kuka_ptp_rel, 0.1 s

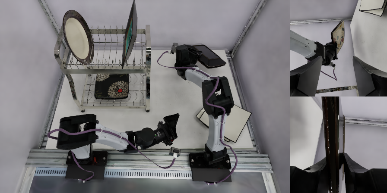R joints 19 121 86 11 47 -68, 556 -278 191, 82 -51 -26, 18 -20 96, 22. L joints -83 95 36 54 -19 88, 146 -122 193, 44 -89 -11, -4 10 -99, 59. Camera -176 8 968, 50 2 -87, 2 -100 0

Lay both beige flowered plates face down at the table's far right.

R: PTP_REL {A1 0.14, A2 0.98, A3 -1.31, A4 4.40, A5 0.50, A6 -1.29}
R: GRIP(0.0)
L: GRIP(57.6)
